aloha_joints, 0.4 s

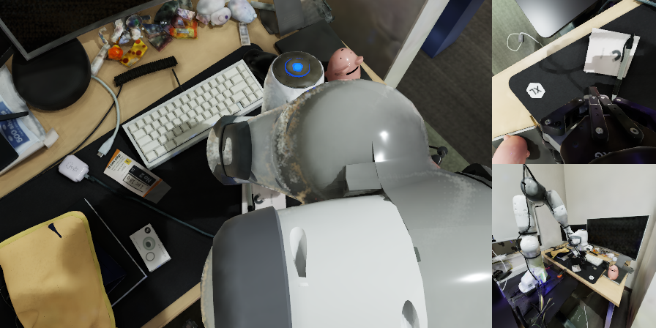R joints -25 4 -16 -153 3 157 -10, 314 -276 73, 0 1 -100, 56 83 1, 0. Camera 125 12 936, 25 -25 -93, -71 -71 0
[-0.429, 0.062, -0.285, -2.666, 0.050, 2.744, -0.181, 0.00]

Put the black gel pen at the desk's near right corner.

[-0.374, 0.028, -0.271, -2.715, -0.002, 2.766, 0.010, 0.32]
